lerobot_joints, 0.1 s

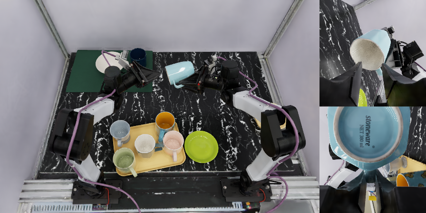R joints 14 98 60 21 -51 74, 380 -50 225, 39 90 -19, -3 -19 -98, 15. L joints -15 97 54 41 37 -63, 415 63 238, 62 -79 -3, -32 -29 90, 34. Camera -164 53 958, 51 -1 -86, -1 -100 0
{"right_j1.pos": 14.3, "right_j2.pos": 98.2, "right_j3.pos": 59.7, "right_j4.pos": 20.7, "right_j5.pos": -50.9, "right_j6.pos": 73.5, "right_grip.pos": 17, "left_j1.pos": -15.4, "left_j2.pos": 97.4, "left_j3.pos": 54.2, "left_j4.pos": 40.5, "left_j5.pos": 36.5, "left_j6.pos": -63.2, "left_grip.pos": 38}

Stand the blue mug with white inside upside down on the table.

{"right_j1.pos": 15.0, "right_j2.pos": 91.8, "right_j3.pos": 61.0, "right_j4.pos": -1.0, "right_j5.pos": -38.5, "right_j6.pos": 54.6, "right_grip.pos": 0, "left_j1.pos": -18.5, "left_j2.pos": 91.5, "left_j3.pos": 57.1, "left_j4.pos": 11.6, "left_j5.pos": 29.1, "left_j6.pos": -45.5, "left_grip.pos": 40}
